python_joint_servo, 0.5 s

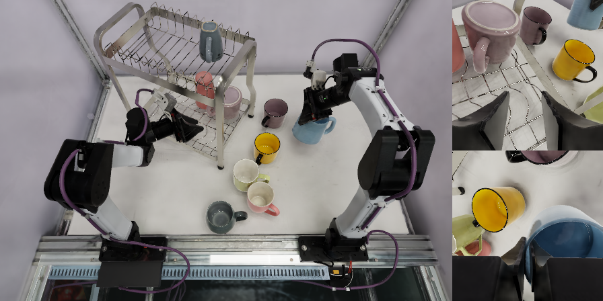R joints -1 104 91 -58 -32 -15, 379 -233 162, 29 52 -80, 39 -83 -39, 5. L joints -8 99 38 53 52 -9, 378 116 148, 50 -86 -8, -83 -50 26, 39. Camera -126 2 848, 50 2 -87, 0 -100 -2
right.servo_j([-0.018, 1.817, 1.582, -1.017, -0.557, -0.267])
right.gripper.move(0.005)
left.servo_j([-0.141, 1.723, 0.659, 0.929, 0.901, -0.161])
left.gripper.move(0.039)

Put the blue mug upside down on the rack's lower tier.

right.servo_j([-0.059, 1.815, 1.718, -1.171, -0.706, 0.135])
right.gripper.move(0.000)
left.servo_j([-0.244, 1.369, 0.348, 1.028, 0.608, -0.560])
left.gripper.move(0.040)
